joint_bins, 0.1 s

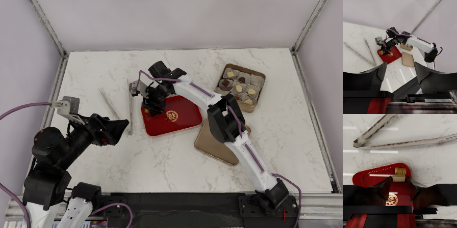R joints 40 150 134 -49 -29 -46, 399 119 22, -4 63 -78, 100 6 -1, 49. L joints -12 23 45 -30 18 -28, 183 194 312, 85 -51 -13, -38 -78 50, 87. Camera -169 7 955, 50 3 -86, 0 -100 -3

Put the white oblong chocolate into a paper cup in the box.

128 128 128 128 128 128 142 128 128 128 128 128 128 255
